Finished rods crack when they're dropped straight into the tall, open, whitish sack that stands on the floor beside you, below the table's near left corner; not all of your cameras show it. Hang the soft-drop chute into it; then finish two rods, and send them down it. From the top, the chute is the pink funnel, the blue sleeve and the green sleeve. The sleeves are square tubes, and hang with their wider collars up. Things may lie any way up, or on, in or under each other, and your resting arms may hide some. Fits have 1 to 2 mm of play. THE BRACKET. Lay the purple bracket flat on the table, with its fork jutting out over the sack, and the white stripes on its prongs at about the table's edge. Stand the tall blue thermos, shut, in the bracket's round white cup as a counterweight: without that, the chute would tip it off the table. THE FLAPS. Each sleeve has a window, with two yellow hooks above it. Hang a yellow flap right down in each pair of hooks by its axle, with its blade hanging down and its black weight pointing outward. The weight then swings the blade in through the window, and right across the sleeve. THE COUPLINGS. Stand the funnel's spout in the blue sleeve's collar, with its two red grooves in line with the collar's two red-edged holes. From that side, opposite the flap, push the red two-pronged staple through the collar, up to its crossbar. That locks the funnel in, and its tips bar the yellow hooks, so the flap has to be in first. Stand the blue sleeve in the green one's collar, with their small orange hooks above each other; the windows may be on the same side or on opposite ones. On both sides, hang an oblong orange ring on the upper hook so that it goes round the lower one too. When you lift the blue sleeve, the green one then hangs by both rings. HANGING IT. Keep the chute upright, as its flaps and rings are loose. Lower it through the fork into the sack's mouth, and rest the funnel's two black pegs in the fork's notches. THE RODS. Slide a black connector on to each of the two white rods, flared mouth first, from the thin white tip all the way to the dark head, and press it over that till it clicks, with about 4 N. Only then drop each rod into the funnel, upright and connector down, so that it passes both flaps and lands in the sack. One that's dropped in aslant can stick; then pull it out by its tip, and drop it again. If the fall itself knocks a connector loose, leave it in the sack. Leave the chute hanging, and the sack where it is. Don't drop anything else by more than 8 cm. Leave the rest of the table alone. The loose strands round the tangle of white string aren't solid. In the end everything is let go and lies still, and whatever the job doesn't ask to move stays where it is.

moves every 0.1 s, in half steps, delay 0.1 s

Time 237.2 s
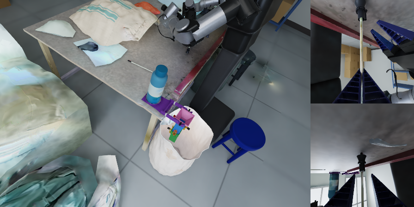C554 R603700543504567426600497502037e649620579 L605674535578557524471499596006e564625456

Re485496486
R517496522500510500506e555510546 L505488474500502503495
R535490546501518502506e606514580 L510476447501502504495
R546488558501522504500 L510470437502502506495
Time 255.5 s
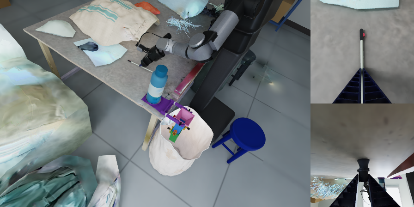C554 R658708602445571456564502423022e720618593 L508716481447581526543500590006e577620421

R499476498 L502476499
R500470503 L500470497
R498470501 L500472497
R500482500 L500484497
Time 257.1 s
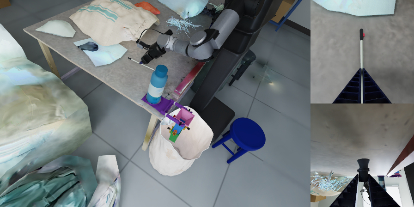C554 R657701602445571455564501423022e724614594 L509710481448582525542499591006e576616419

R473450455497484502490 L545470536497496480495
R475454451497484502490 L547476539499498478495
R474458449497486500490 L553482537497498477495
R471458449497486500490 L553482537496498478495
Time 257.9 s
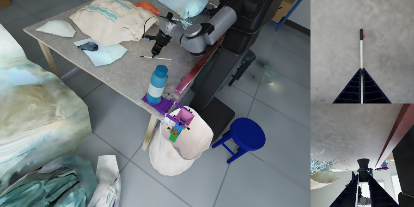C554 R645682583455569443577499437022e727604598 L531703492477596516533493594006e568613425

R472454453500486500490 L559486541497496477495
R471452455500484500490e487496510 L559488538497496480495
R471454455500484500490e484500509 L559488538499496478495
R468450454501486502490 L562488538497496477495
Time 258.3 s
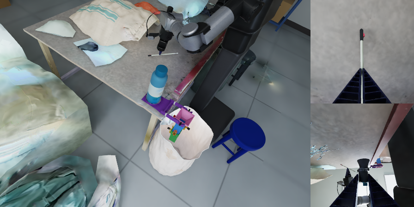C554 R640673574461569439583498444022e724601600 L544700499493599512528490596006e565616432

R471452455501486502490 L558488537496496478495
R472454456500486500490 L561488537497496477495
R471454455502486499490 L561490537497496477495
R471454455502484499490 L561490537496496478495
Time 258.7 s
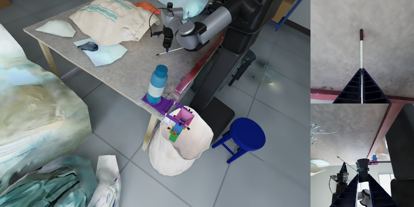C554 R633662565467569436587498452022e719600603 L557698506510599510522488597006e564619439

R469454453500484500490 L561490537496494478495
R469454453500486500490 L561490537496494478495
R471454455501486502490 L559490535496496478495
R471456455501484502490 L558490537497496477495
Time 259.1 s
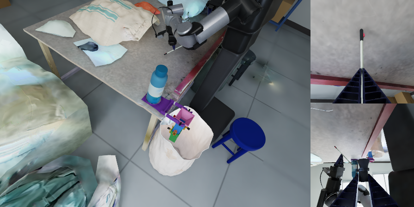C554 R627653556473569433592497460022e711601606 L571696513527596507515489598006e564623447

R468458454500484500490 L558490537497496477495
R468458454500486500490 L559490535496496478495
R465464454498486501490e434516502 L559490535496496478495e495502536
R464470452498484501490e428520497 L561490537496496478495e493498538
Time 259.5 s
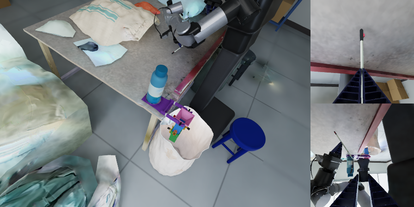C554 R620644546480569430595497469022e699602608 L584693520543590506510489599006e565626455

R463472455500486503490 L554492535497496480495
R479486476501492502490 L556490538496496478495
R495498494 L557488539493494475495
L553488537496496478495
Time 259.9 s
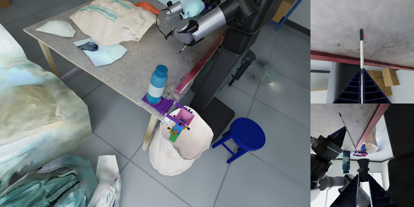C554 R614639539484568429597498476022e688604608 L596691527558582505504491600006e566627462

L551488534496496478495e502500539
L551488534495496476495e500496540
L541492531494498482495
L529496521497498490495
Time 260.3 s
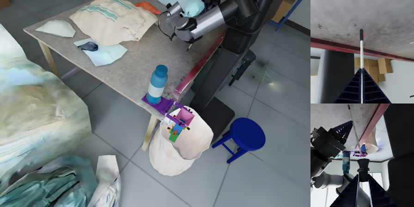C554 R614639539484568429597498476022e688604608 L607688534570571504500495600006e567629470

L522498519497498490495
L523498517496498488495
L522498519497500490495
L518500514500500493495e499494518
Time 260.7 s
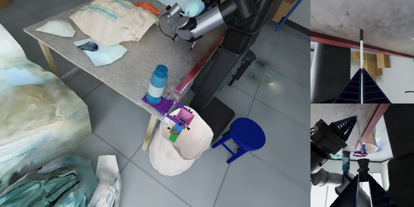C554 R614639539484569429597498477022e688604608 L612687538576565503498498600006e569630475

L514500512500500493495e495492514
L508502507
L509500508499500498495
L510498510499500496495
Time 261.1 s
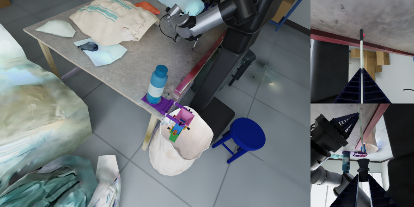C554 R614639539484569429597498477022e688604608 L614687540579561503497499600006e569629478

L510498510
L509500508499500496495
L508500507
L502500503
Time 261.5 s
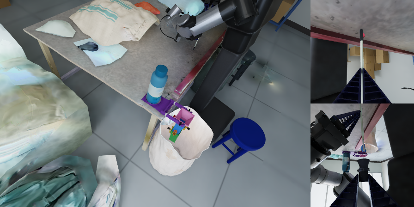C554 R614639539484569429597498477022e688604608 L616687541581559503497500600006e570630479

hold
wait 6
R500508500 L500496500
R501516502 L497494500
R503524500 L497494500
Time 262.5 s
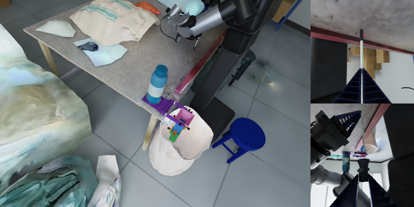C554 R614640540485569429597498477022e688604608 L617687541581559503497499600006e571630480

R500528500 L497498500
R499536498
R499540498
R502542499
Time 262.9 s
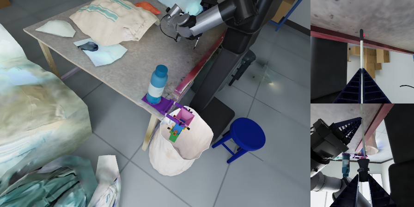C554 R614647540485569429597498477022e688607606 L616686541581559502497499600006e570629480

R502544499 Le490490497
R500550500 L498508501e491492502
R499554498 L497516500
R499556498 L500516500
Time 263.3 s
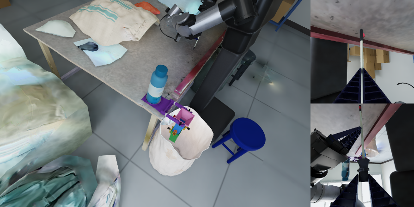C554 R615657540485569429597498477022e689611604 L616687541581559503497499600006e569628480

R502550499 L501514502
R502540499 L501512502
R500522500 L501508502
R500518500 L501506502
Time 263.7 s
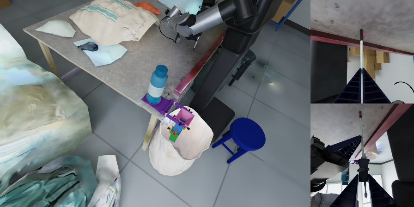C554 R615666540485569429597498477022e689615602 L616690541581559503497500600006e570629481

R500520500 L501506502
R499520498 L501508502
R499516498 L501506502
R500514500e506514491 L501504502
